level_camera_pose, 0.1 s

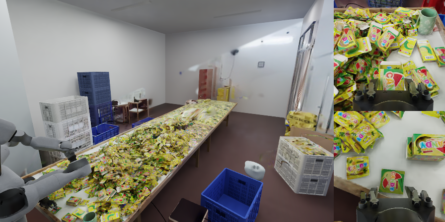R -852 1031 1012, 5 94 35, 99 1 -14, 60. L -720 900 1226, 55 77 -33, -52 0 -86, 55. Camera 1059, 0 26 97, 100 0 0
R287758503505594535599501486060 L320725556555577467448500414055

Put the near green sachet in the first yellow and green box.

R287761503505594534599500486060 L320725556555577467448500414013
